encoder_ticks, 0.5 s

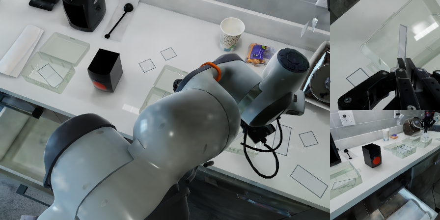R joints -44 4 0 -125 1 130 7, 395 -378 115, 0 0 -100, 79 61 0, 5. Camera -1 -151 962, 45 4 -89, 9 -100 0
1544,2098,2052,631,2056,3526,2128,5

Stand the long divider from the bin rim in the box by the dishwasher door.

1540,2120,2052,633,2068,3538,2116,0
